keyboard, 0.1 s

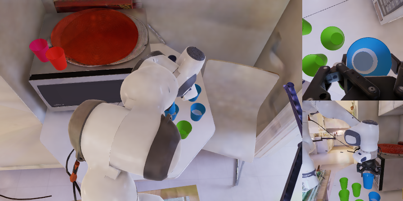R 70 885 573, -23 97 7, 28 0 96, 77. Camera 1093, 0 84 55, 100 0 0

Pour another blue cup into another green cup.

> d3 r1 w26 i1 e1 j3 x40
